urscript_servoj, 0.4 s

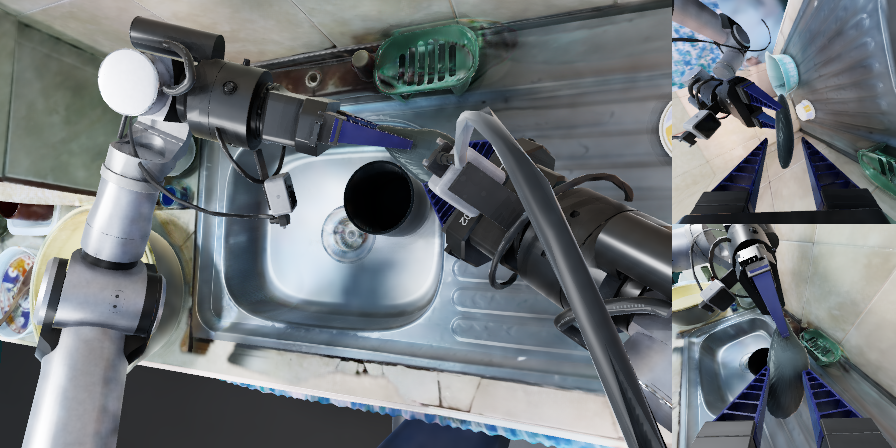R joints -21 -46 0 -128 -76 65 -107, 412 -90 200, 50 75 -43, 84 -55 1, 43. L joints -69 34 -32 -56 122 81 -87, 436 -53 215, -24 -90 -37, 34 28 -90, 51. Camera 306 -202 696, 8 42 -90, 4 -91 -42
servoj([-0.3684, -0.8098, -0.0035, -2.2415, -1.3274, 1.1257, -1.8602]) # right
rq_move(150) # right
servoj([-1.2031, 0.5910, -0.5618, -0.9785, 2.1314, 1.4182, -1.5145]) # left
rq_move(128) # left

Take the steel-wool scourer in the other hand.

rq_move(255) # right
servoj([-1.2029, 0.5886, -0.5617, -0.9712, 2.1303, 1.4194, -1.5099]) # left
rq_move(255) # left
